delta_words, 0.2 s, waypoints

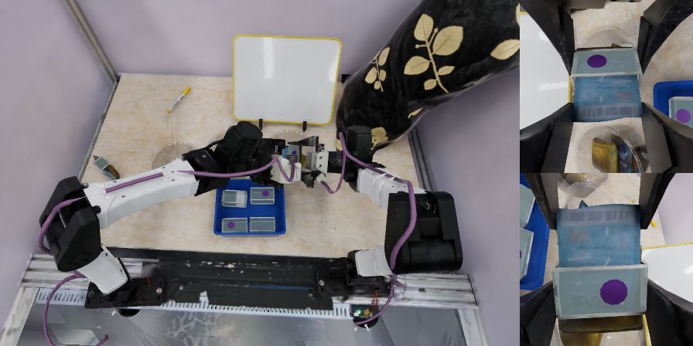R 85 708 443, -97 16 18, 4 -63 77, 75. L 43 671 415, 76 53 39, -2 61 -79, 63. Camera 864, 0 87 49, 100 0 0

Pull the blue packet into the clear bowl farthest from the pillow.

R right 1 down 2 away 2 cw 1 tipright 1 close 40 L left 20 up 14 near 10 tipaway 0 close 3
